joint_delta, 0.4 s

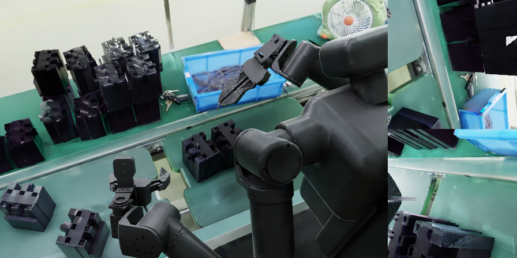R joints -37 -17 45 -116 -161 -50 -73, 396 119 197, 2 75 -66, -95 -18 -24, 5. L joints 35 9 61 -135 7 38 -74, 268 441 160, 76 -32 -57, -38 -92 2, 108. Camera -298 512 1031, 58 -24 -78, -39 -92 0

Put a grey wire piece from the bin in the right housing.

R572505424444455393465495
